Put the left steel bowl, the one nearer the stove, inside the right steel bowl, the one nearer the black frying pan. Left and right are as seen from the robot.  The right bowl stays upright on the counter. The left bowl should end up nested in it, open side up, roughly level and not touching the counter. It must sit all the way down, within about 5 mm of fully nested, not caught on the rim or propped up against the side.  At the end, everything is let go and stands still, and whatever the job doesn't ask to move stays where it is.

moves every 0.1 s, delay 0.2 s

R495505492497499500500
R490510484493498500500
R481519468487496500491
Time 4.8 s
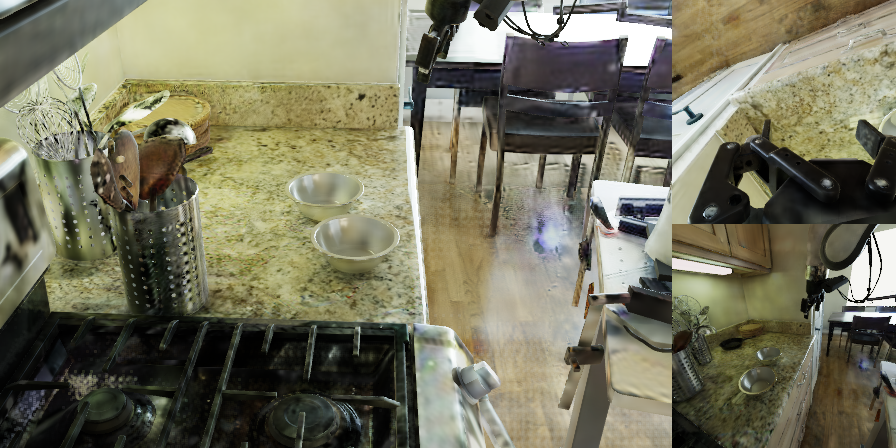C530 R542607569489595530456522413088e647498503

R474526458482494500491
R468529452479492500487
R465531451478492500494
R464532452478492500489
R464532452478492500493
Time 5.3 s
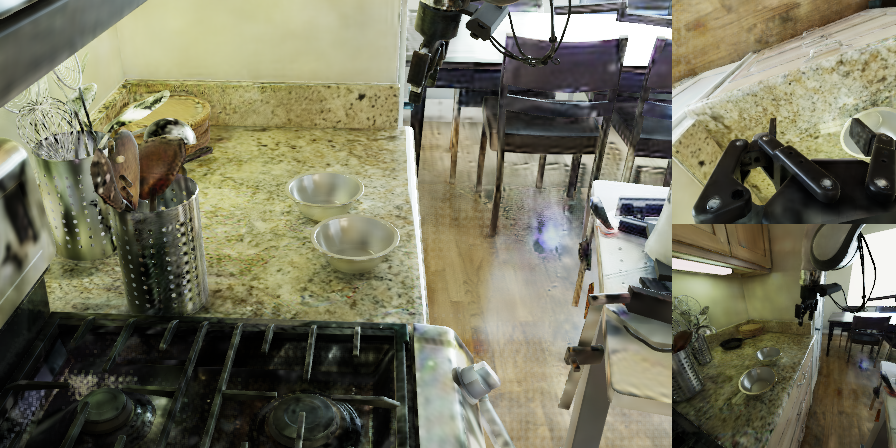C530 R535614554487599511461505408075e642498506

R464532452478492500489
R464532452477491500494
R464532452477491500489
R463532451477491500493
R467527459481493500492
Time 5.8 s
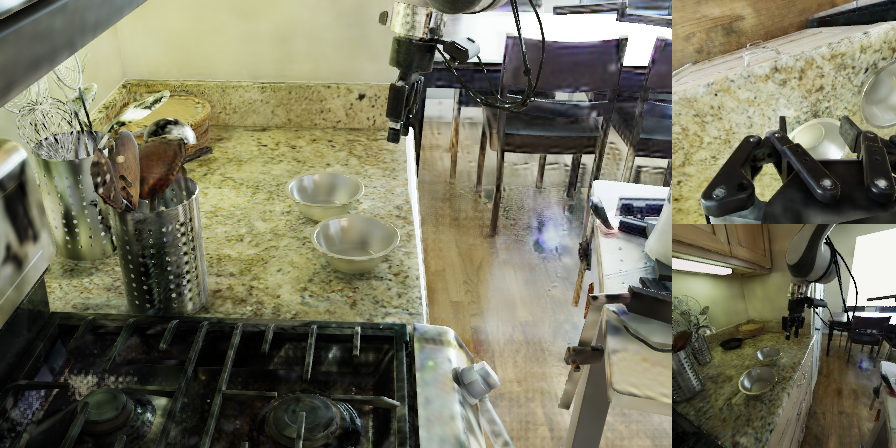C530 R524627535487597482469479407059e627501511

R471522466484494500500
R478515475488495500500
R482509481490496501500
R488503489493497501500
R492499493495498501500
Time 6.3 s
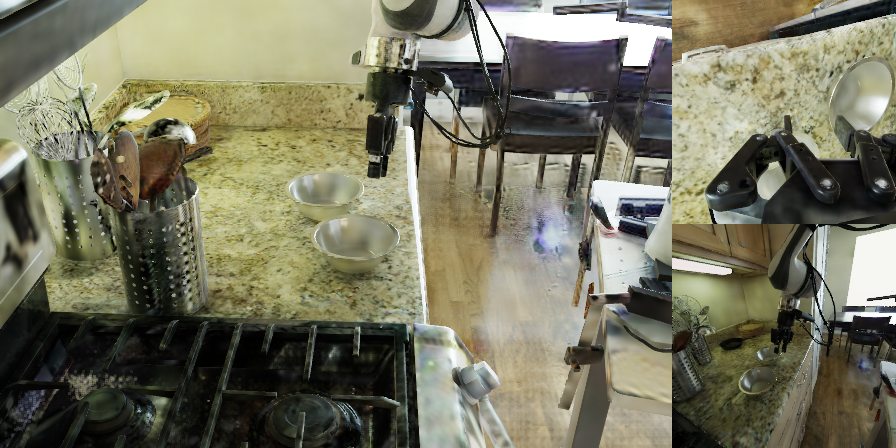C530 R515637521489592462476461411050e613506514

R495497496496499501500
R496496497497499501500
R497496497497499500500
R497496497497499500500
R497497499
